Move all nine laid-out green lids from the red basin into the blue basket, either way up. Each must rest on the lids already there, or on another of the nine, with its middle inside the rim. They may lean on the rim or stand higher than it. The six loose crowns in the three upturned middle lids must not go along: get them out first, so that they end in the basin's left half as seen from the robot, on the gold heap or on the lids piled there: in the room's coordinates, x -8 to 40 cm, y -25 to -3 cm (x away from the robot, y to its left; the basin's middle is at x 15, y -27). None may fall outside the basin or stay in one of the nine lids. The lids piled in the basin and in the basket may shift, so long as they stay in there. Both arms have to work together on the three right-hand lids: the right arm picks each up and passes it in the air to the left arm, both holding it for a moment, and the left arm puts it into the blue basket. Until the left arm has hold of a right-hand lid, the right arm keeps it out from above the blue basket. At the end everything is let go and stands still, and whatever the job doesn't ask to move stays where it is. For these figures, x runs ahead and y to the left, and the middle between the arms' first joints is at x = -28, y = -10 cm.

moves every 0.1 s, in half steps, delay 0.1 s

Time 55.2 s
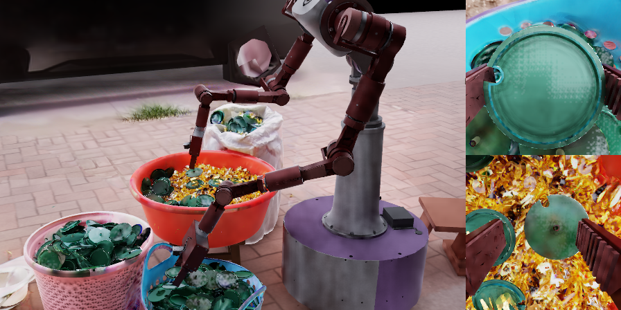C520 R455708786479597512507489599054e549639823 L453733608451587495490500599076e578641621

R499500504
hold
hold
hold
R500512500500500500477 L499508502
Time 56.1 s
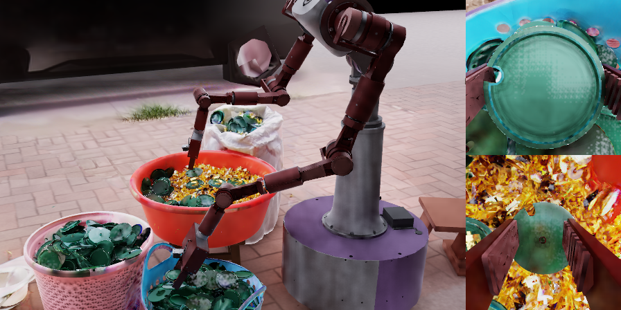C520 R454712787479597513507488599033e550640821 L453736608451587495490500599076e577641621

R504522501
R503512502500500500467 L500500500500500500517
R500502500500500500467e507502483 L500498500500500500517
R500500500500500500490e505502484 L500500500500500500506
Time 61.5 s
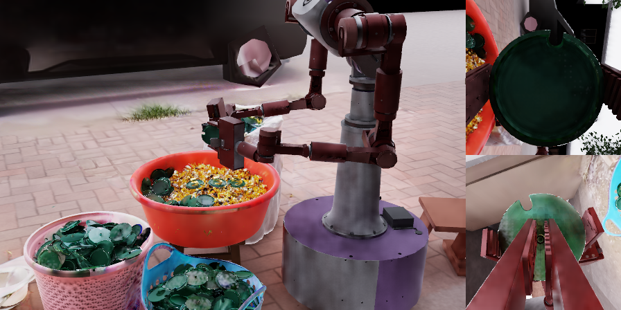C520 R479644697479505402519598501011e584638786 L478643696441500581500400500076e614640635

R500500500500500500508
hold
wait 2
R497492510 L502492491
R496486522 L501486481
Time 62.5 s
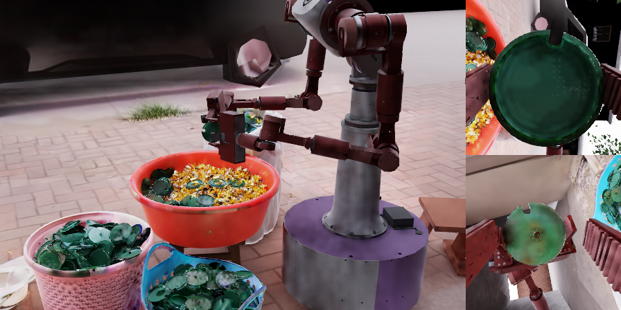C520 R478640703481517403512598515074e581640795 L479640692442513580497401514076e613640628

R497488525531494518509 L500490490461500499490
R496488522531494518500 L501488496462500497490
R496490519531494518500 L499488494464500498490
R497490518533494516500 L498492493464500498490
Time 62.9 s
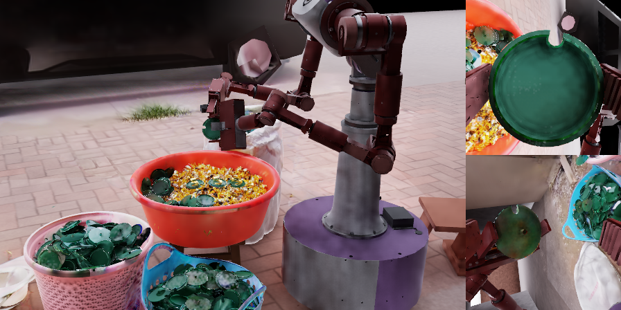C520 R478637709482539410497591541091e573642802 L479638690443539572495411544076e608641624

R497494510518498509500 L500494497480500500490
R498498503e500500493 L498496499
Re504500491
hold
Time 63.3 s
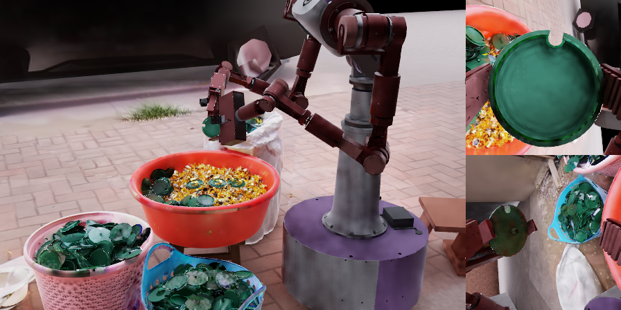C520 R477635710480546413492587548091e568642803 L479637689443545568495415553076e604641624

hold
hold
L490516490496498499490e497500500
L465560457484492501490e496500505
L441616412469484502490e498502509
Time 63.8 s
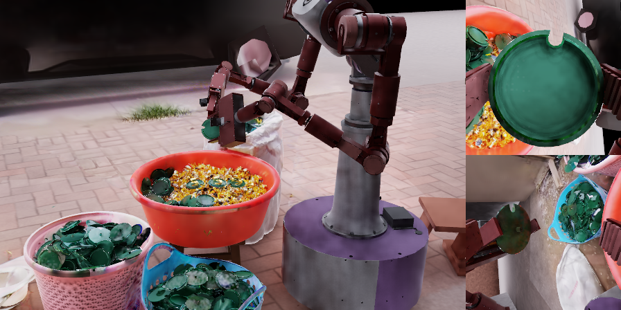C520 R477635710480546413492587548091e568642803 L476643685441549564494418557076e604641625

L433666372454480499490e497502510
L443698341444482496490e496502512
L467716325436488493490e497502515
L500718324434496489490e498502516
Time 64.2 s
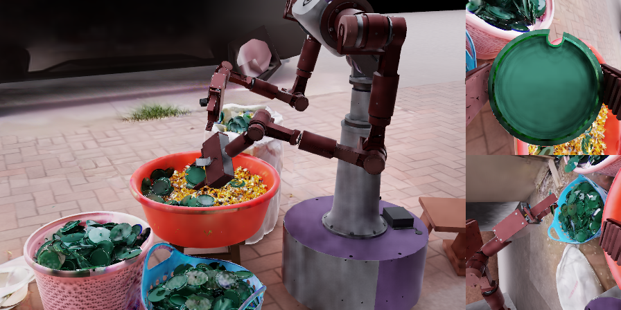C520 R477635710480546413492587548091e568642803 L464684652436570531484448584076e604641627

L532708335436502483490e498502516
L553684360443508480490e499502514
L560652391453514480490e498500513
L553608425467514484490e497500510
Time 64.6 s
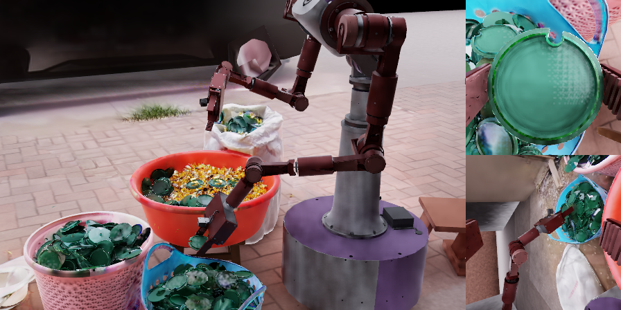C520 R477635710480546413492587548091e568642803 L474723621447585500487491599076e604642630

L535564459482508491490e501500506
L512522487494502498490e500500503
L503504500
hold
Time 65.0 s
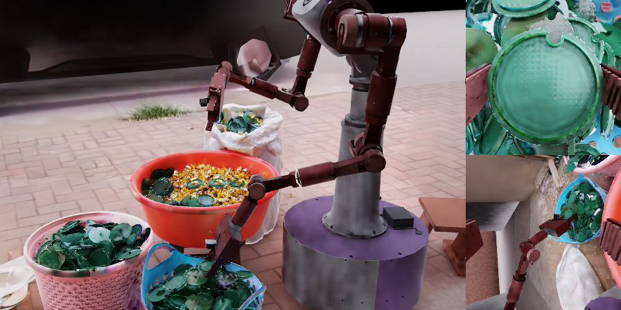C520 R477635710480546413492587548091e568642803 L478732616450587495490500599076e603642631

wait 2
R502514501506500502500e501502508
R506556512519500504500e502504531
R513606529536502509500e506506559
R519646551551502515500e509504586
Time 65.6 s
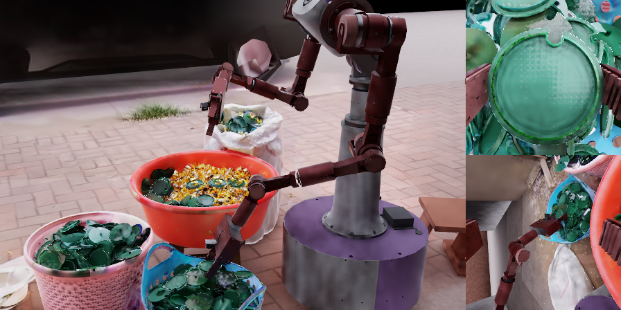C520 R478644712479554419490582557091e569642808 L478732616450587495490500599076e603642631

R526676579562500521500e511500607
R535684608568496525500e513492621
R544678629568490530500e517484626
R548660644564484532500e517474629
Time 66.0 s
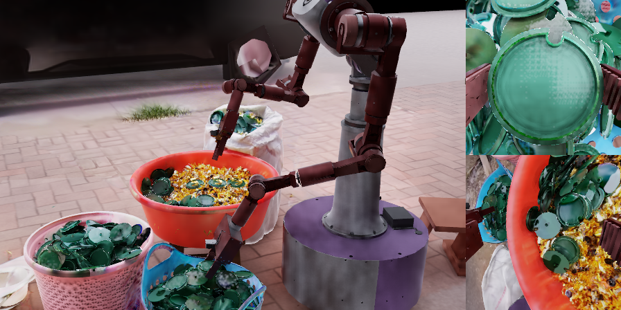C520 R485686734466583455476538589091e572641833 L478732616450587495490500599076e603642631

R554638649558480530500e518464625
R557610636550478527500e517460609
R553584621539478524500e514460592
R545558590528482516500e512466571
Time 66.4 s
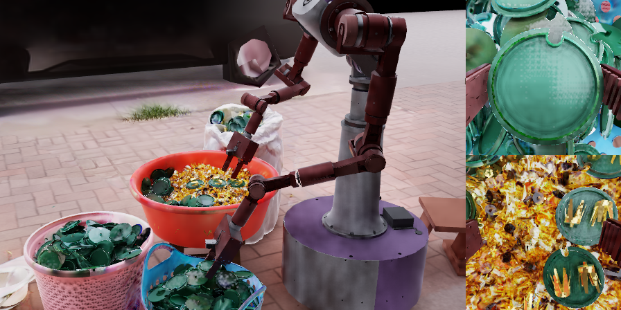C520 R496710763452586481458497591091e575634855 L478732616450587495490500599076e603642631

R527530555517488507500e507480538
R510510520505496504500e504492515
R502502504
hold
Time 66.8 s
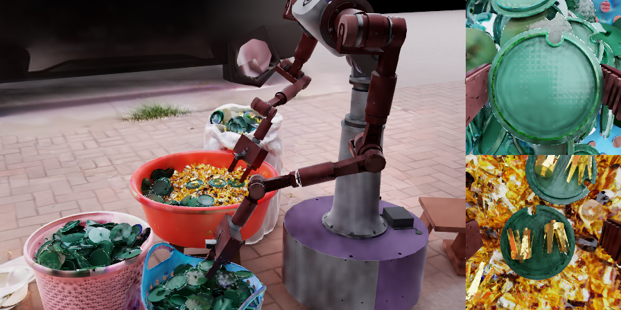C520 R500715770450585485454489588091e577631863 L478732616450587495490500599076e603642631

hold
hold
R498504499
R498506499
R500506497 L500502500
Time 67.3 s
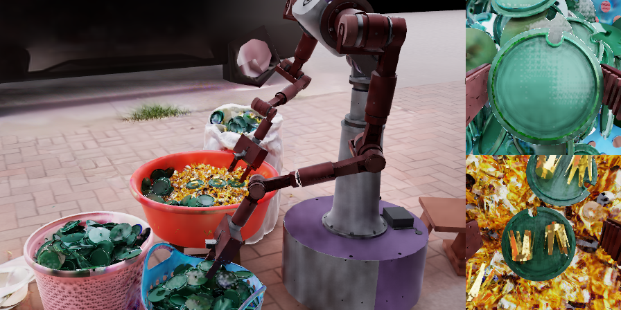C520 R500715770450585484454489588091e577631862 L478732616450587495490500599076e603642631

R500508497e519506487
R500508500e522506487 Le501500478
R500506500 Le501500476
R501506498 L500502500
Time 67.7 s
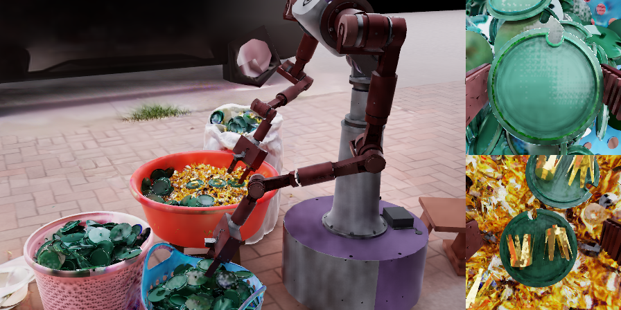C520 R500716769450585484454489588091e579632861 L477731618450586496490499600076e603642630

R500506497
R500506497 L500502500
R500506497e513504489
R498506499e515504489
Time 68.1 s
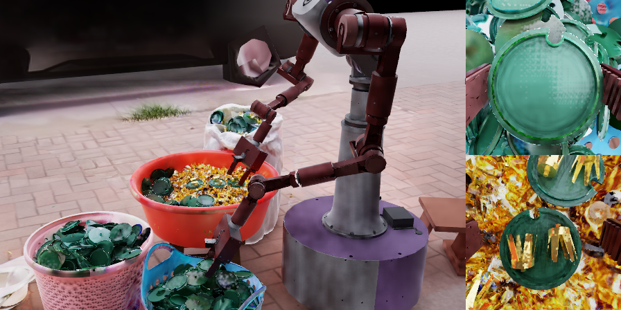C520 R499717769450585484454489588091e580632860 L477731617450586496490499599076e604642629

R501508498 L500502500e499500482
R501508498 Le499500482
R501506498 L501502498
R500504500 L500504500
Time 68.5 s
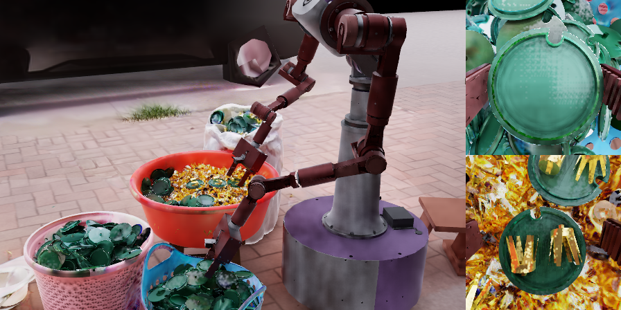C520 R499719769450585484454489588091e581633858 L477732617450586495490500600076e604642627

R500504500 L500506500
R499506502 L499506502
R499504502 L499504502
R500504500e510502493 L500504500
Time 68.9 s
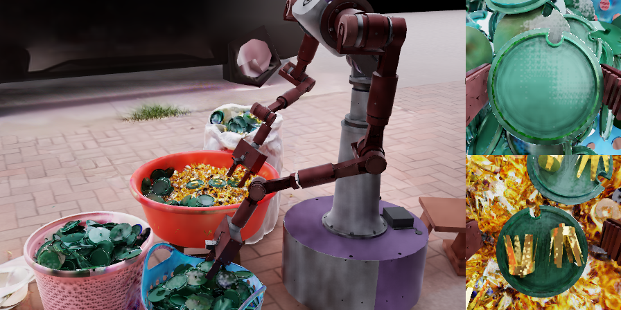C520 R499720769450585484454489588091e581633858 L478733617450587496490500600076e604642627

R500504500e512504491 L501506498
R501506498 L500506500
R500506500 L500504500e497500483
R500504500 L500504500e499500482
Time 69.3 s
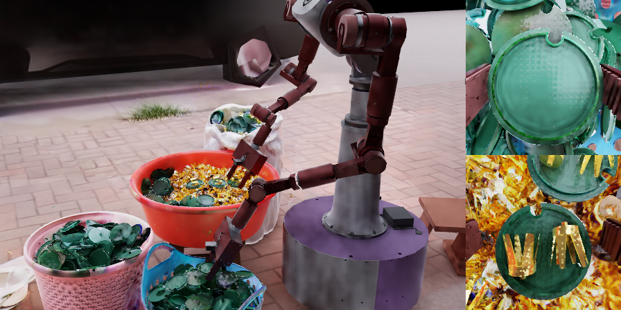C520 R499721769450585484454489588091e582633857 L478734617450586496490499600076e603642627

R499504502 L500506500
hold
hold
hold
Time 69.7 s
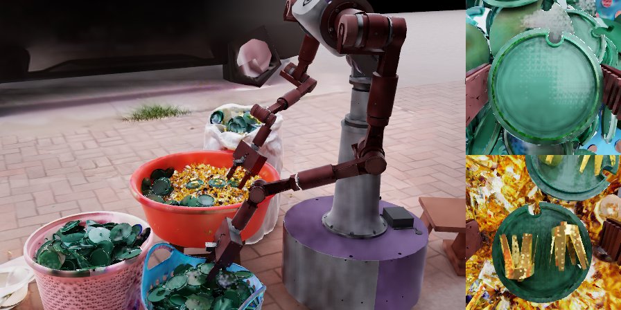C520 R499721769450585484454489588091e582633857 L478735617450587496490499600076e603642626

hold
hold
hold
hold
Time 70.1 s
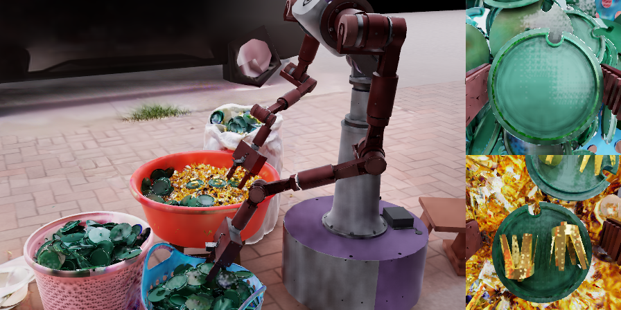C520 R499721769450585484454489588091e582633857 L478735617450586496490499600076e603642625

hold
R500500500500500500465 L500500500500500500517
R501500498500500500465 L500500500500500500517
R500500500500500500481 L500500500500500500506
R500500500500500500481
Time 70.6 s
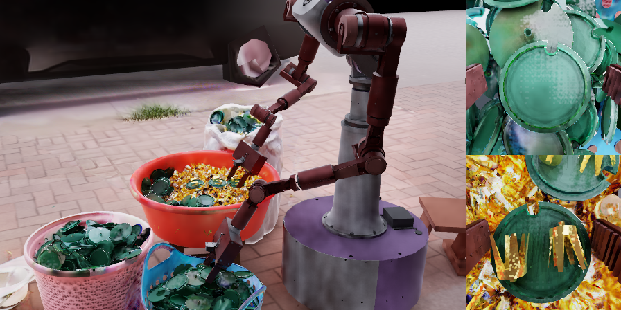C520 R499721769450585484454489588076e583633857 L478735617450586495490499600092e603642625

R500500500500500500481
hold
R500486500498506499490 L500486500
R500472500497512498490 L500474500
R500464490495518496490 L500466517506500499500
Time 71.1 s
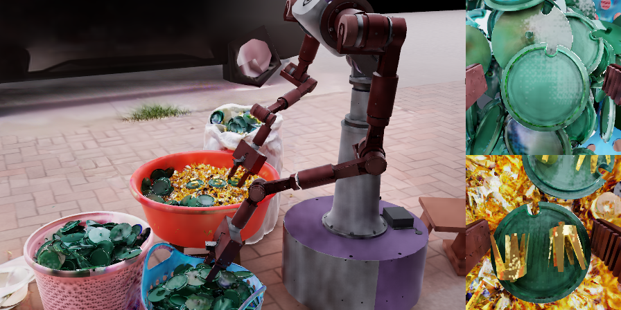C520 R499719769450585486458490590076e583634855 L477732617450586496490499599092e604642625

R501460478494526495490 L501460536513500499500
R503458455494528495490 L501456553516500502500
R503456435492526497490 L500452567516500502500
R502474450492526497490 L499468549516500502500
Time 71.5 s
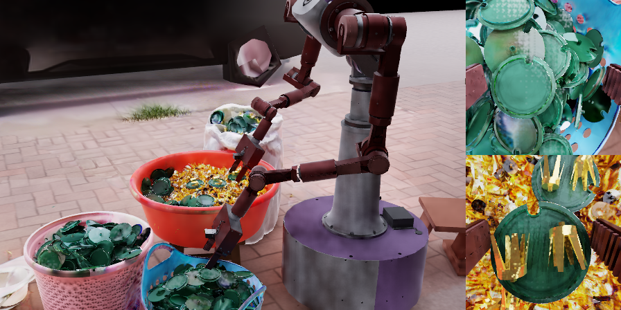C520 R500711763450586491474495596076e586637847 L477724624449586503490491599092e606641625

R502496467492528497490 L499486524516500502500
R502502474494528498490 L501492516516500502500
R503502475497526500490 L502490514514500501500
R503502475498528499490 L502490514514500501500
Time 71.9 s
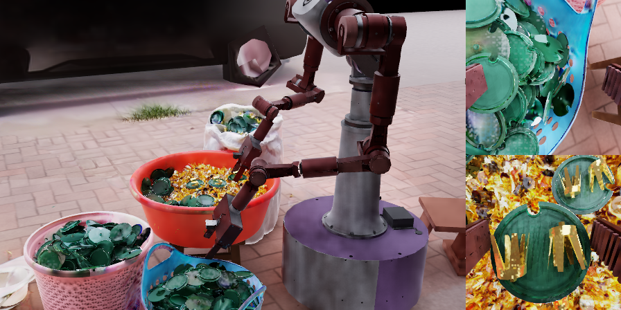C520 R500709755450587497495500600076e588641833 L477720633448585514490478597092e607641626

R502502474499528494490 L499490514515500503500e504498478
R502502474500526490490 L499490514515500503500e504498478
R503502472497524488490 L502490514514502501500
R502502474495524486490 L501490516516502502500
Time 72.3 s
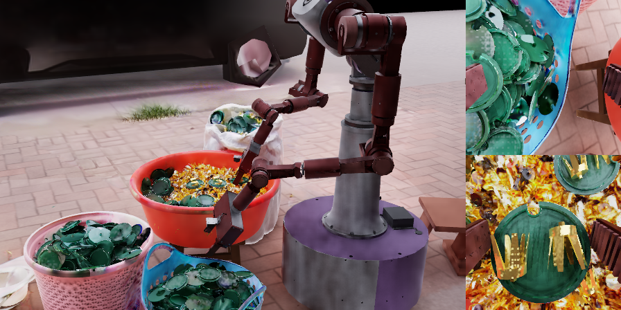C520 R502711750456590507516500599075e589642818 L477718636447582524490466594092e608641622

R502504474496524485490 L499490514516500502500
R500504473495522484490 L499490514514500501500
R500502473493522482490 L499488514514500501500
R502502474493522482490 L499490514516500502500
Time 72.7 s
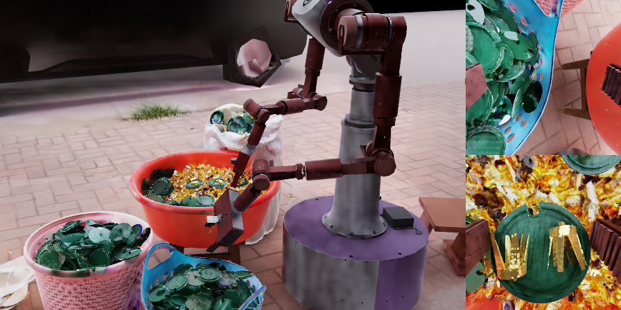C520 R502712745471595511535500594075e585642804 L478715640447577535491454588092e608641619

R502504474493520482490 L499490514516500502500
R502504474490520483490 L499488514516500502500
R502504474490520483490 L499488514516500502500
R503504475489520482490 L499490514514500501500
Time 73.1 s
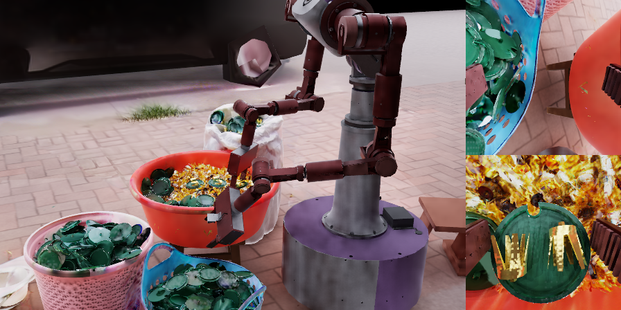C520 R502713740483598509548500588075e581641796 L478713643446572543492444583092e608640618

R501502476489520482490 L501490516513500502500
R503504475487520483490 L501490516515500503500
R503504472487518483490 L499490514516500502500
R503500475481518486490 L499490514514500501500
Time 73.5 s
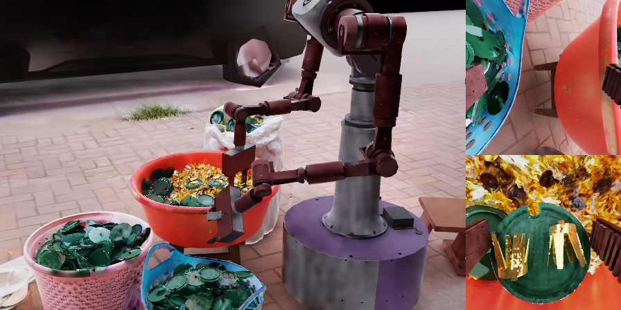C520 R503714735498600502561500580075e577640790 L477710647445566551493435576092e608640617

R503494475471518489490 L501490516514500501500
R502494477470518490490 L501488516516500502500
R505498479470518490490e512504521 L499488514516500502500
R504496481468518489490e511506525 L499490514516500502500
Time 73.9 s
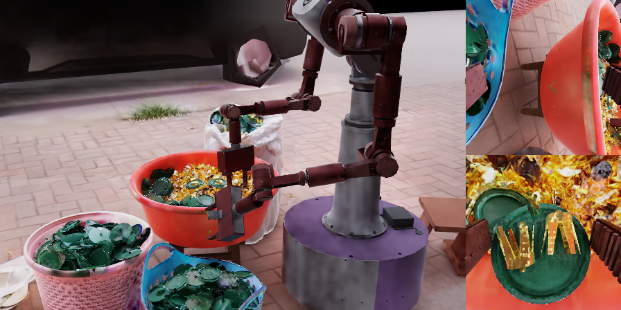C520 R503712728506597478572511568075e579639789 L478708650444558559494426566092e608640616

R503496482470516490490 L499490514516500502500
R503498485470518490490 L501490516516500502500
R505498486470518490490 L499488514514500501500
R503498490470518490490 L499488514514500501500
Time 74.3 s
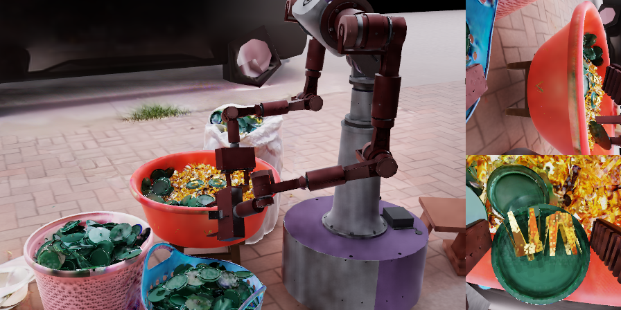C520 R504711725508590457581519556075e581640792 L478706652443551565494419559092e607641616

R504496488470516490490e513502522 L498488516516500502500
R503496492470516490490e513504527 L498490516516500502500
R502496497470518490490 L499490514516500502500
R504496495469518488490 L499488514516500502500
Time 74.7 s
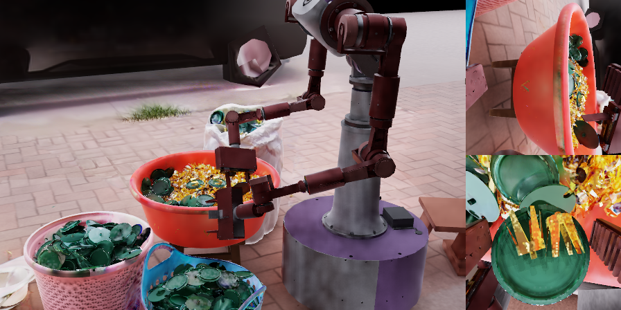C520 R504710722507575434589525537075e586640795 L478703656443541571495412547092e606641618

R504494495469518488490 L500488517516500502500
R500490497470518490490 L500488517516500502500
R502490497470518490490 L499488514514500501500
R502486497470518490490e515500511 L499488514514500501500
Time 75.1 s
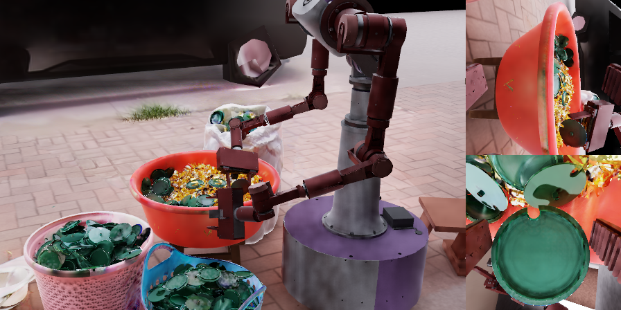C520 R504708722503560420595524522075e589639795 L478701659443533575496408538092e604642620

R502484497470516490490e512500511 L498488516516500502500
R489474495470510493490 L499478532516500502500
R475466489474502495490 L500468544515500503500
R459450482481500496490 L502456566516500502500
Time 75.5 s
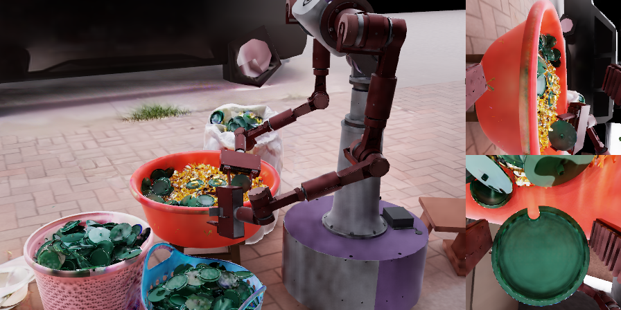C520 R504705721499540409598520508075e589639796 L477697664442523578497404527092e603642623

R441434476488500499490 L501446583516500502500
R437430474502500501490 L502444586516500502500
R438430477513500502490 L502444586516500502500
R438430477515500503490e460504503 L502442586516500502500
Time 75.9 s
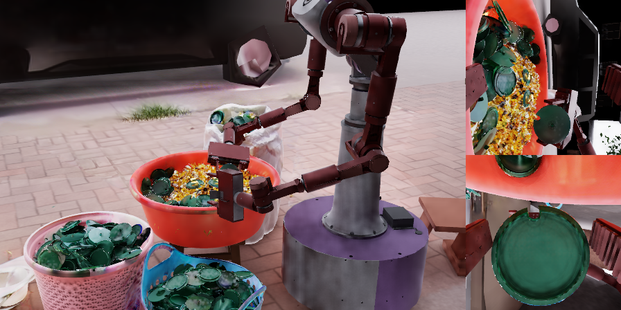C520 R491689715499538407598519507075e579640794 L478684683442511580499401513092e605641633

R439430475513500502490e452504505 L501442587516500502500
R447440478515498503490 L502450576514500501500e511496515
R450446481515500503490 L502456566514500501500e507498500
R473470490508500503490 L503476537509500502500
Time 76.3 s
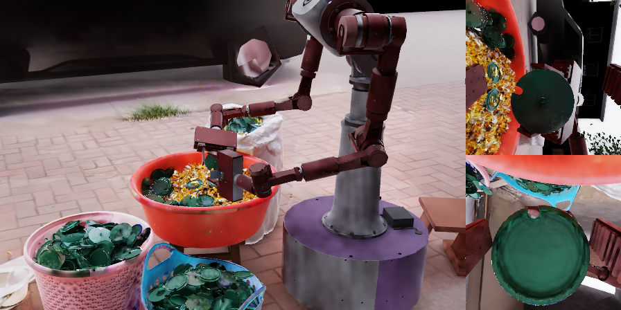C520 R479676711499548412598519509075e571640793 L478672701442501581500400501092e607640640

R494492495 L501494508
R500498500
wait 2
R502490487 L498486513
R506478472 L495470526
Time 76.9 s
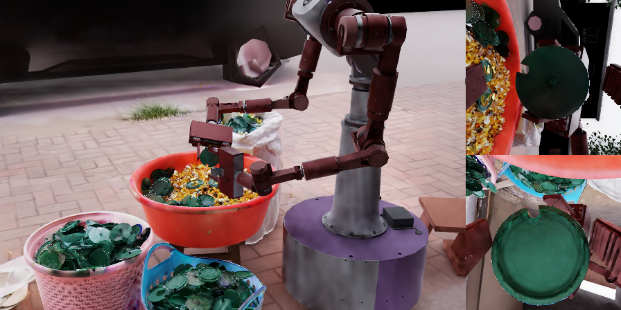C520 R477674709498548412597521509075e568640792 L477671701441500581500400501092e608640640

R505480474 L495472526e502500484
R504484481 L496480519e500502473
R502492491 L502490511500502500471
Re497502510 L500500500500500500471
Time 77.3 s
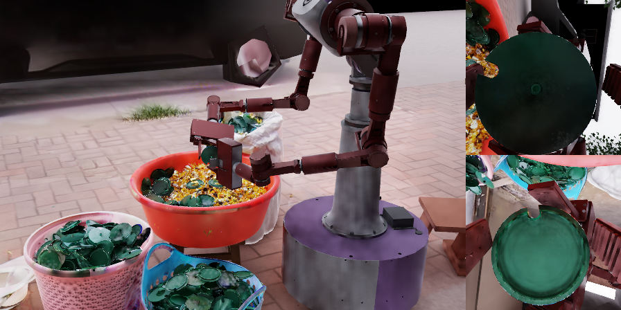C520 R478670704499548412597521510075e569639790 L476666707441500581500400500076e608640639

Re496504512 L500498500501500498488
L500498500501500498488
L500500500500500500488
hold
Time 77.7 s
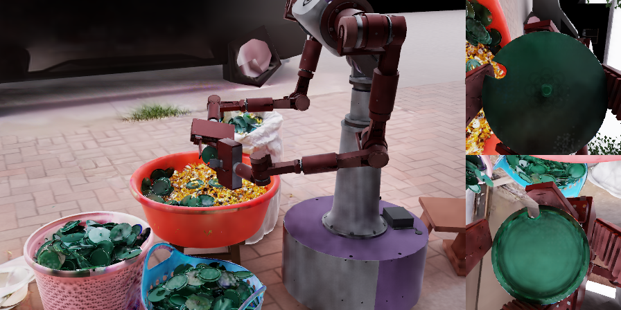C520 R479670704499548412597520510075e569639791 L477666707441500581500400500076e608640638

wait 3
R500500500500500500517
R500500500500500500517
R500500500500500500507
hold
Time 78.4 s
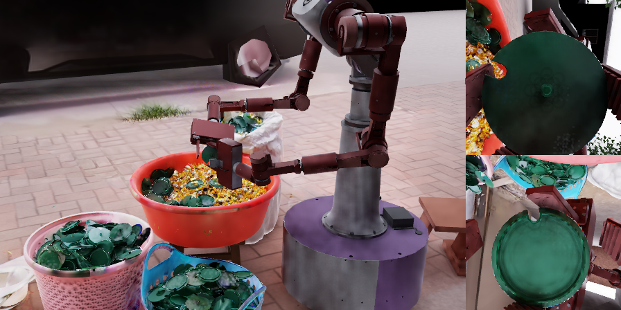C520 R479670705498548412597520510091e568639791 L477666707441500581500400500076e609640638

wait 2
R499492512 L500492490
R496486522 L503486480
R497484528506490509500 L503484480484500498490
R498482530511478518500 L502484484468500496490e515500429
